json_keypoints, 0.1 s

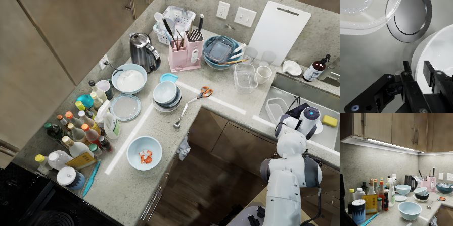R 198 -817 48, -14 -43 -89, -28 -85 45, 25. Camera 317 216 1331, 36 -30 -89, -64 -77 0
{"arm": {"points": [214.8, -765.5, 154.5, 204.4, -798.2, 37.3, 191.8, -836.5, 57.9]}}

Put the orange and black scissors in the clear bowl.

{"arm": {"points": [214.7, -763.7, 156.7, 203.8, -795.9, 39.4, 191.2, -834.1, 59.7]}}
